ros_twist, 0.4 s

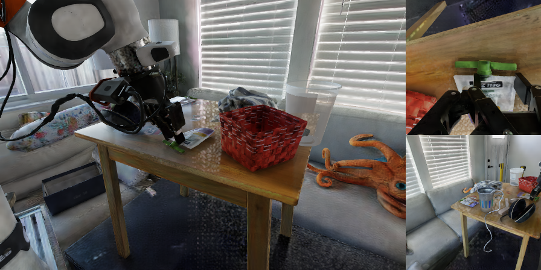R 366 -37 24, 31 -14 -94, 2 99 -14, 46. Camera 102 -429 226, 62 68 -39, 73 -68 -2

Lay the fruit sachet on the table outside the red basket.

twist: {linear: {x: -0.001, y: 0.001, z: 0.000}, angular: {x: 0.00, y: 0.01, z: -0.02}}
gripper: {position: 0.060}
